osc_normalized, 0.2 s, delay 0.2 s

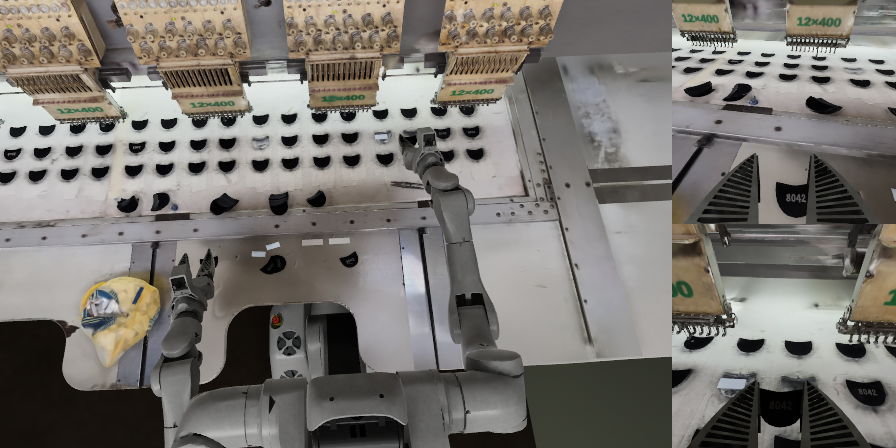R 742 -246 58, 82 6 -58, 7 -100 0, 46. L 396 392 53, 81 11 -57, 14 -99 1, 56. Camera 32 26 1214, 35 -2 -94, -6 -100 0

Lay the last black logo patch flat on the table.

[-0.164, 0.075, 0.002, -0.001, -0.001, 0.033, 0.27, 0.000, 0.000, 0.000, 0.000, 0.000, 0.000, 0.05]
